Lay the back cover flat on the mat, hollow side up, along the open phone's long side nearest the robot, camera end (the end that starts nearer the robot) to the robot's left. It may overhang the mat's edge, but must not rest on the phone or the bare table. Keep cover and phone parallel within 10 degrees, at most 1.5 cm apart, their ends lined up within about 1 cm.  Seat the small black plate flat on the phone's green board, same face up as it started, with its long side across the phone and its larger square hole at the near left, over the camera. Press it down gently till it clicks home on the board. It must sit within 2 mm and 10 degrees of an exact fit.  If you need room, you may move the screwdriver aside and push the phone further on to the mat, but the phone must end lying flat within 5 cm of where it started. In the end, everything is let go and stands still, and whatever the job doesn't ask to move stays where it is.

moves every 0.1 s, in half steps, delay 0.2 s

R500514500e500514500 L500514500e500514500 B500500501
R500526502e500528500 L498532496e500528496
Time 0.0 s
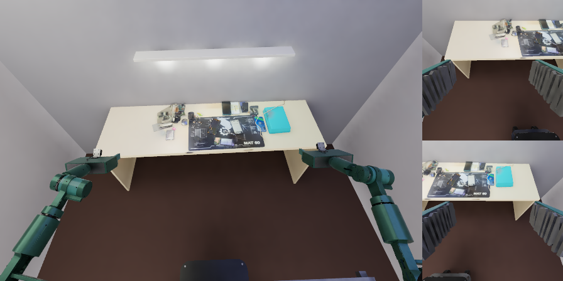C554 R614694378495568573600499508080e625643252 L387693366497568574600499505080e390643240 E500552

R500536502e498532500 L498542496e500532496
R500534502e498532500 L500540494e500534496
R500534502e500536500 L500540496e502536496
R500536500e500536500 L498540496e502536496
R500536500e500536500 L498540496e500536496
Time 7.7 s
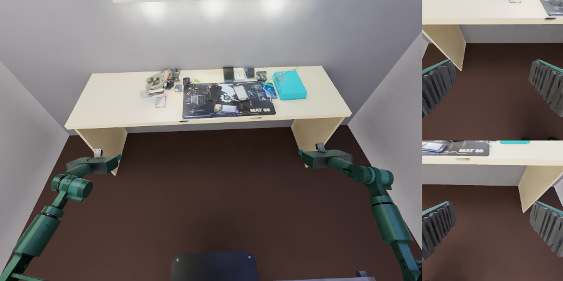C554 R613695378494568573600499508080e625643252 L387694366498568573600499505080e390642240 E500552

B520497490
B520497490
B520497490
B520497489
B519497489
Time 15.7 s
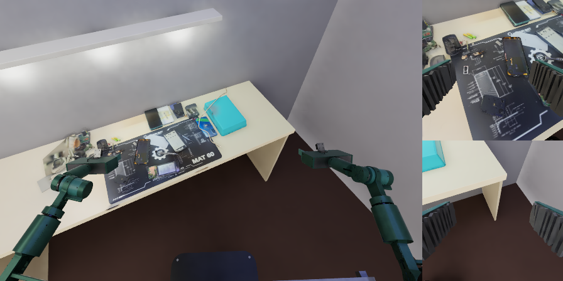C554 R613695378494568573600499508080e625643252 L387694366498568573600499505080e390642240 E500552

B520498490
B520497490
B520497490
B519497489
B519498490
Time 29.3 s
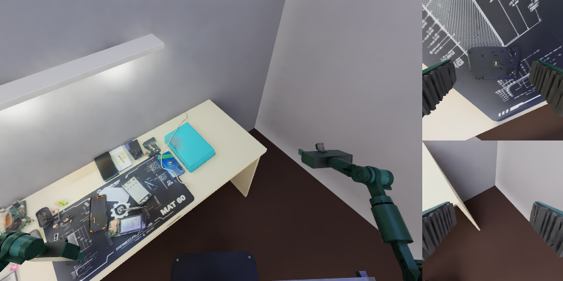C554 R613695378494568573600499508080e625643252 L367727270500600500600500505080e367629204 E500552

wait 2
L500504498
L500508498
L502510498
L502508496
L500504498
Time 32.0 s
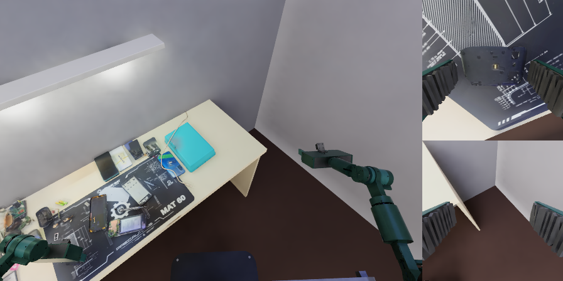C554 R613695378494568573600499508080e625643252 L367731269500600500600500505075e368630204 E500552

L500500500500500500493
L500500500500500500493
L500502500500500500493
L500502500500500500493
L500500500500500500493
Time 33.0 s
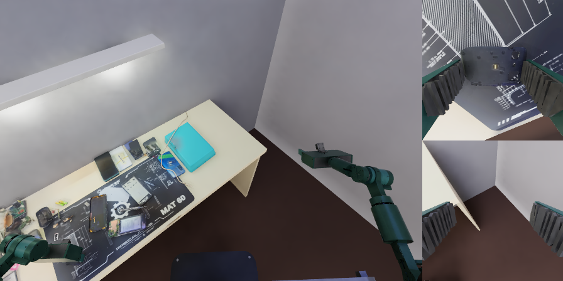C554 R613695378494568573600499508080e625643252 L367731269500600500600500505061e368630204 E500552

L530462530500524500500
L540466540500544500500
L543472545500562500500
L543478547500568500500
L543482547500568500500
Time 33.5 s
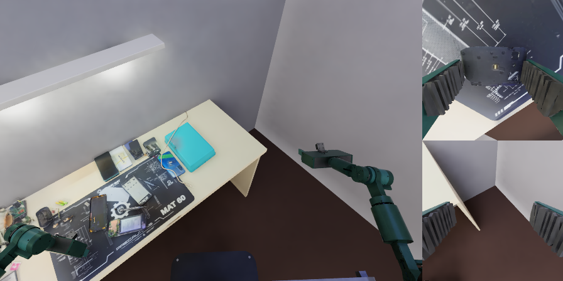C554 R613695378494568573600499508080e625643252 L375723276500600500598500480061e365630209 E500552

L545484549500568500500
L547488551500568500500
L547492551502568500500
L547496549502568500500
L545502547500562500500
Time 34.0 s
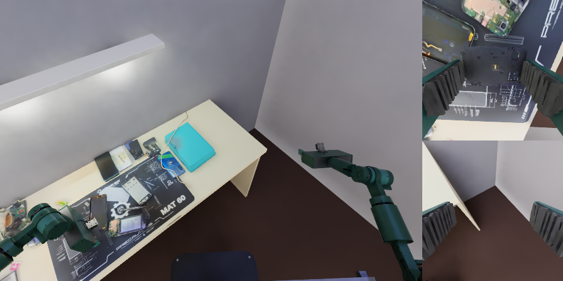C554 R613695378494568573600499508080e625643252 L388719288500600500566499424061e360631225 E500552

L543508547500556500500
L530518534500534500500
L519524523500516500500
L509524511500506500500
L504520502
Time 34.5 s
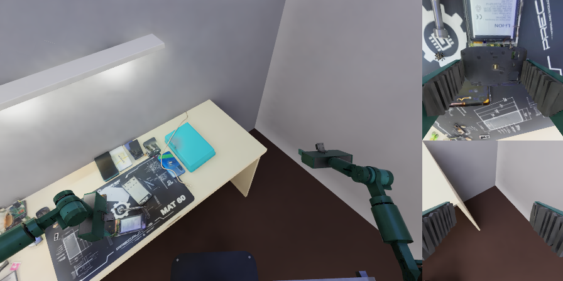C554 R613695378494568573600499508080e625643252 L397721298500600500525500403061e361633240 E500552

L500512498
hold
hold
hold
hold
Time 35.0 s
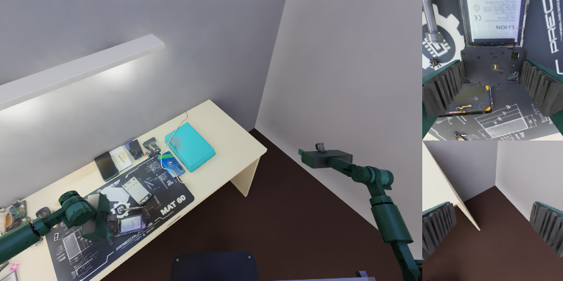C554 R613695378494568573600499508080e625643252 L398724299500600499524499403061e363633241 E500552

L500504500
L500508500
L500508498
L500508498
L500510500
L502508500
L500506500
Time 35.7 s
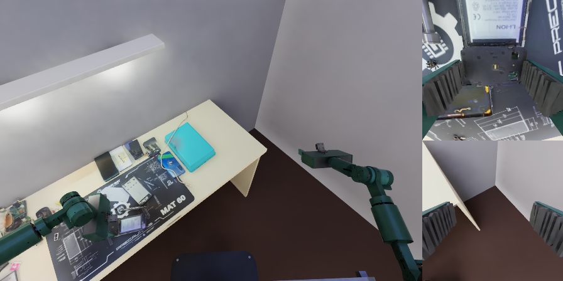C554 R613695378494568573600499508080e625643252 L398726299500600499524500403061e363634241 E500552

L500508500
L500508500
L500506500
L500506500
L500506500
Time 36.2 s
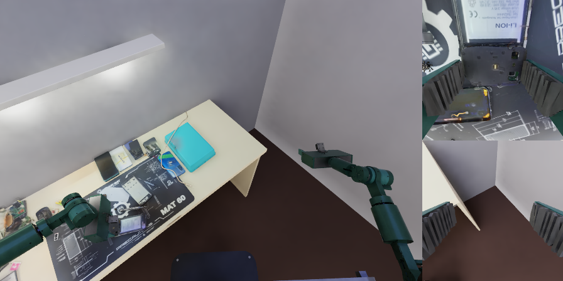C554 R613695378494568573600499508080e625643252 L398728298500600499524499403061e364634241 E500552

L500504500
L500504500
L500504500
hold
L500504500
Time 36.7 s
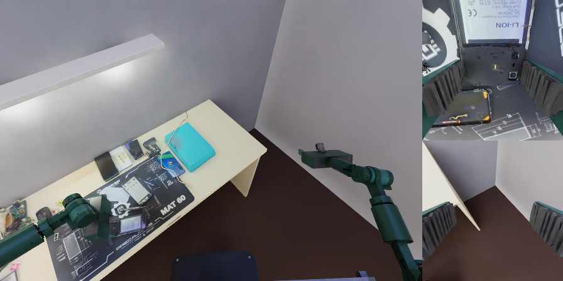C554 R613695378494568573600499508080e625643252 L398729298500600499524499403061e364634241 E500552

L500504500
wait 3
L500498500
L500496500
hold
L500500498500500500514
L500500500500500500509
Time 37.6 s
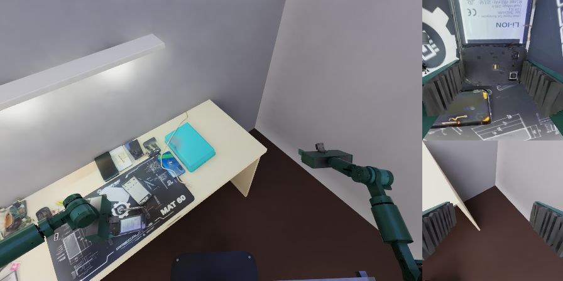C554 R613695378494568573600499508080e625643252 L398729298500600499524499403061e364634241 E500552

L498486500
L500472500
L500482500
hold
hold
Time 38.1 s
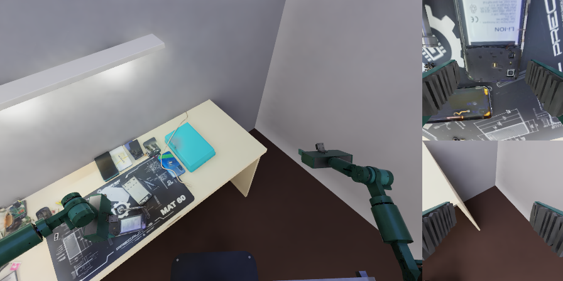C554 R613695378494568573600499508080e625643252 L399726299500600500523500403071e363634241 E500552

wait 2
L498490504500500500495
L494480508500500500495
L485478517500480500493
L478478527500462500493
L480484529500446500493
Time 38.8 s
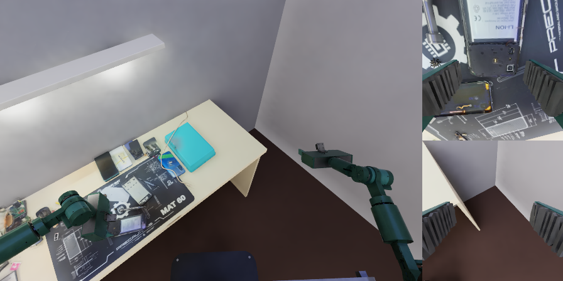C554 R613695378494568573600499508080e625643252 L397723299500600499526499403066e363634241 E500552

L483492525500434500493
L483496525500430500493
L483498525500430500493
L483498525500432500493
L483500525500432500493
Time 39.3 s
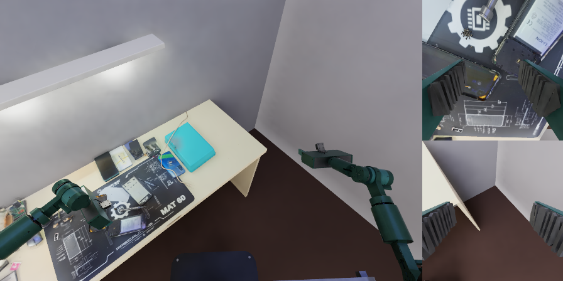C554 R613695378494568573600499508080e625643252 L392720307500600500574500432054e367636242 E500552

L483504525502430500493
L483506525502430500493
L483508525500430500493
L485510525500432500493
L487518521500444500493
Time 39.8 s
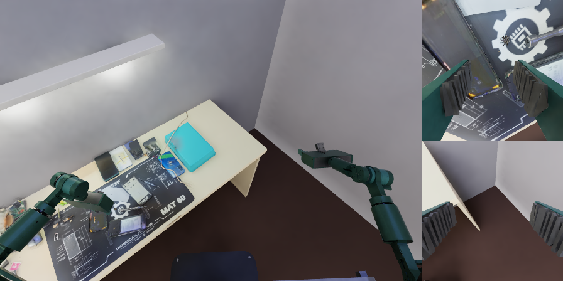C554 R613695378494568573600499508080e625643252 L386721313500600500600500492043e376639244 E500552

L489526517500456500493
L495524512500478500493
L500522504500496500493
L500512500500500500493
L500504500500500500493
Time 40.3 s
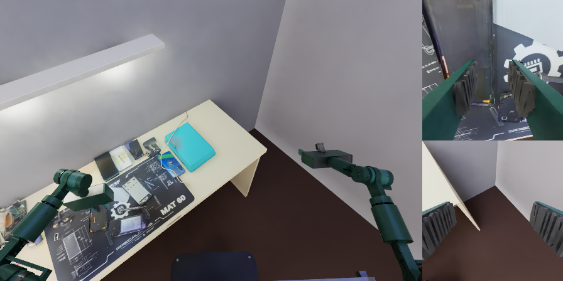C554 R613695378494568573600499508080e625643252 L383726317500600500595500531031e381640248 E500552

L500500500500500500493
L500500500500500500493
L500502500500500500495
hold
hold
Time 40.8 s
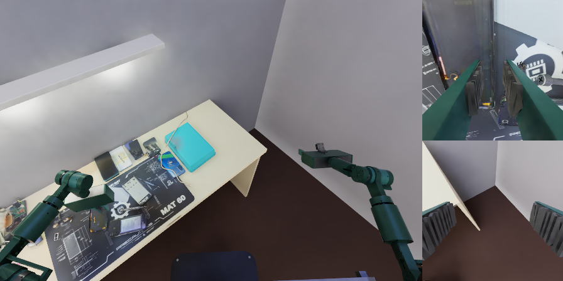C554 R613695378494568573600499508080e625643252 L383727317500600499595501531020e382640249 E500552

hold
L500504500
L500508498500498500500
L502508500
L502508500
L500508500
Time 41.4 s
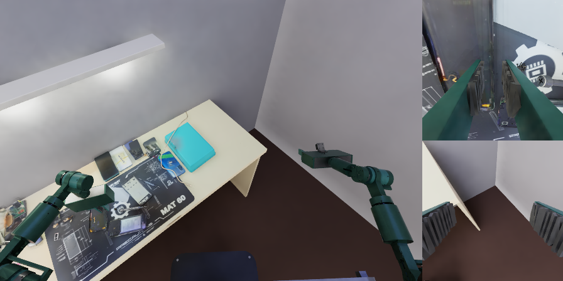C554 R613695378494568573600499508080e625643252 L383728317500600500595500531019e382640249 E500552

L500506500
L500506500
L500508500
L500506500
L500504502
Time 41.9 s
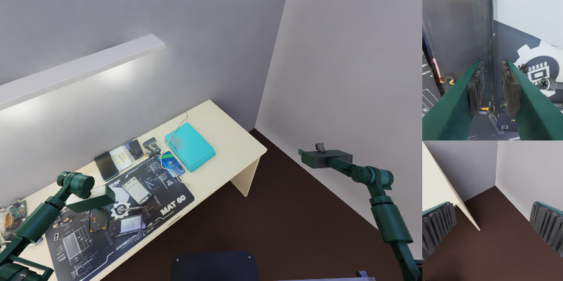C554 R613695378494568573600499508080e625643252 L383729317500600500595500532019e382640249 E500552

L500504502
L500504500
L500504500
L500504500
L500504500
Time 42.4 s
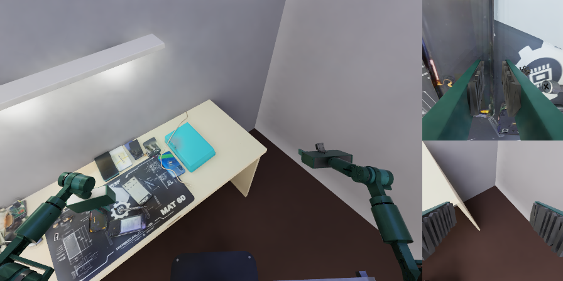C554 R613695378494568573600499508080e625643252 L383730317500600500595500532019e382640249 E500552

hold
L500500500
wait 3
L500500500500500500495
L500500500500500500495
L500500500500500500492
L500502500500500500492
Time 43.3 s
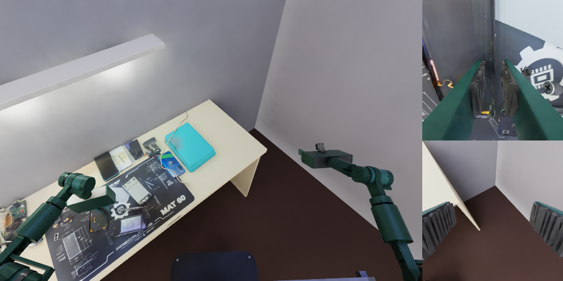C554 R613695378494568573600499508080e625643252 L383731317499600500595501532016e382640249 E500552

L500502500500500500494
L500500500500500500495
L500500500500500500495
hold
hold
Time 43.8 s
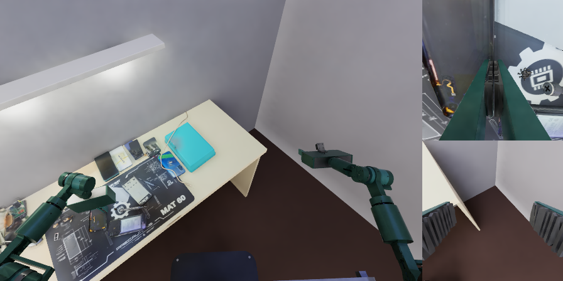C554 R613695378494568573600499508080e625643252 L383731318499600500595501532002e382640249 E500552

hold
L500500500500500500505
L502490496
L506478494
L519470475500510500500
L531464458500522500500
L539472444498546500500
L541478440500564500500
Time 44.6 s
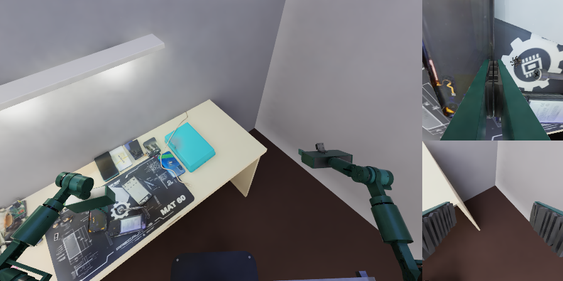C554 R613695378494568573600499508080e625643252 L386725315500600500596500527002e382640245 E500552

L544486436500568500500
L544490436498570500500
L544492438500570500500
L544494438500570500500
L544498436498570502500
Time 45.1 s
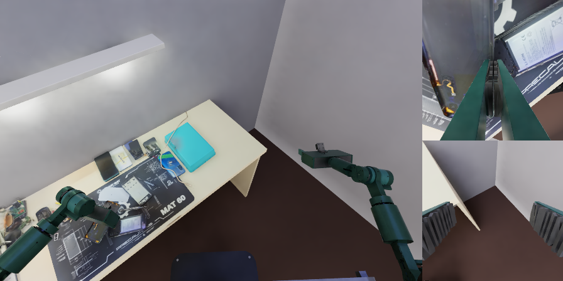C554 R613695378494568573600499508080e625643252 L398721299500600500595500468002e378639233 E500552

L544500438500570500500
L544502438500570500500
L542506438500570500500
L541512442500564500500
L539516444500556500500
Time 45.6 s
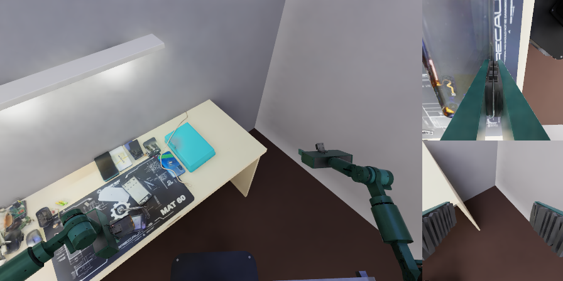C554 R613695378494568573600499508080e625643252 L411720283500600500555500416002e372636226 E500552

L528522460500534500500
L517526475500514500500
L509526488
L502522498
L500512500
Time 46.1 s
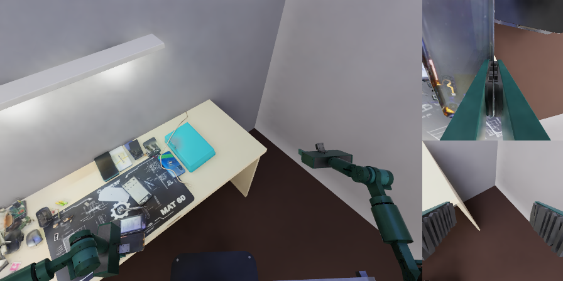C554 R613695378494568573600499508080e625643252 L418725272500600500524500403002e370635224 E500552

hold
hold
hold
L502502502
L502506504
L504506506
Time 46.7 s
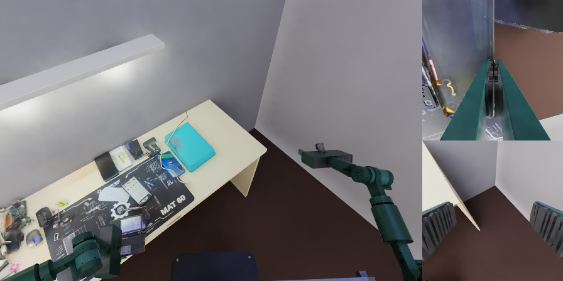C554 R613695378494568573600499508080e625643252 L418728272500600499523499403002e370635224 E500552

L504504506
L502506504
L500508500
L500508500
L500508500
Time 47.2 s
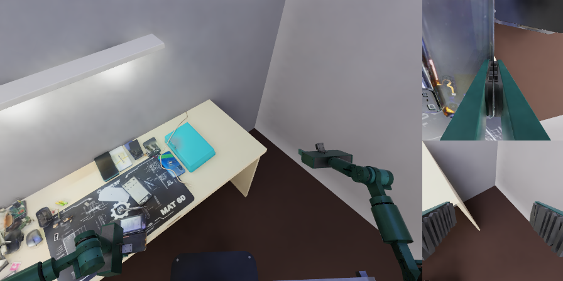C554 R613695378494568573600499508080e625643252 L418729273500600500523500403002e371636225 E500552

L500506500
hold
L500504500
L500504500
L500504500
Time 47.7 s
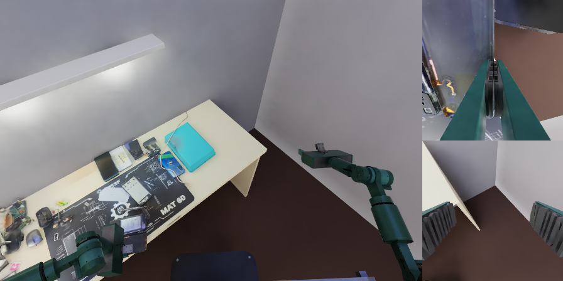C554 R613695378494568573600499508080e625643252 L418730273500600500523500403002e371636225 E500552

hold
hold
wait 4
L500500500500500500540
L500500500500500500540
L500490500500500500540
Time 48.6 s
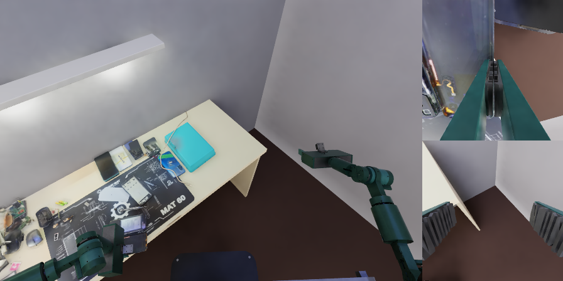C554 R613695378494568573600499508080e625643252 L418731273500600500523500403006e372636225 E500552

L500480500500500500540
L500460500500500500540
L500446500500500500535
L498428500500500500524
L498416500500500500513
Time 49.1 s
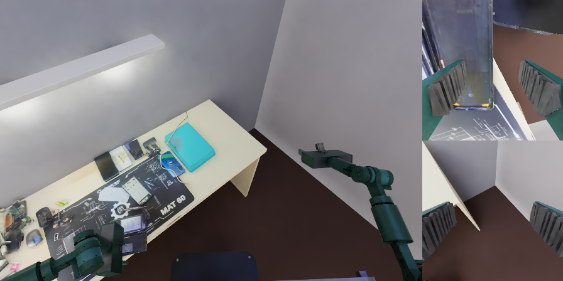C554 R613695378494568573600499508080e625643252 L420724273500600500522500403062e371636224 E500552

L498420500
L500428500
L500442500
L500454500
L500468500
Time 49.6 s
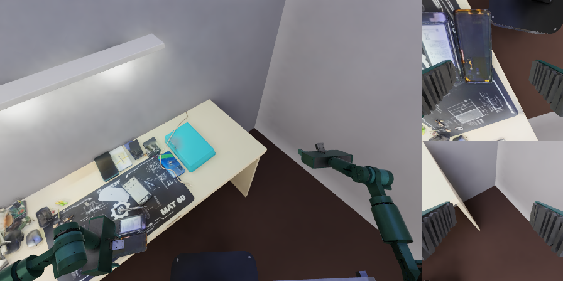C554 R613695378494568573600499508080e625643252 L419705273500600500522500402080e370635224 E500552

L500478500
L500490500
hold
hold
hold
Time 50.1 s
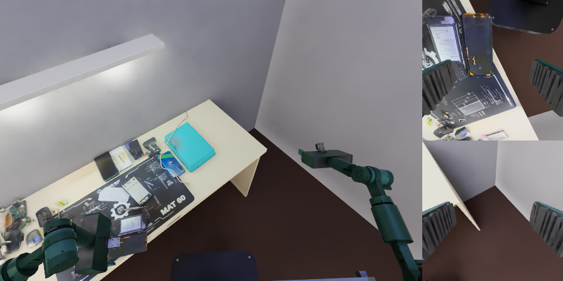C554 R613695378494568573600499508080e625643252 L419698273500600500522500402080e370636225 E500552

hold
hold
hold
hold
hold
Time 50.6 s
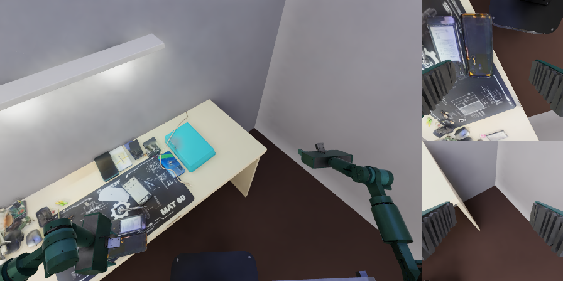C554 R613695378494568573600499508080e625643252 L419698273500600500522500402080e370636225 E500552

hold
hold
hold
hold
hold
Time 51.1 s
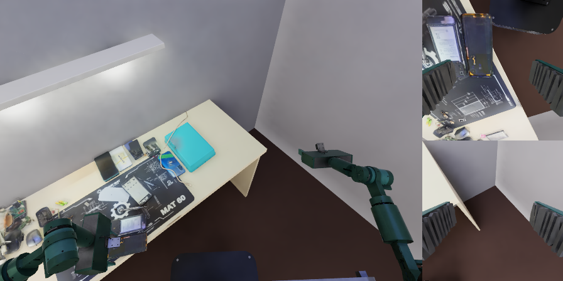C554 R613695378494568573600499508080e625643252 L419698273500600500522500402080e370636225 E500552

done
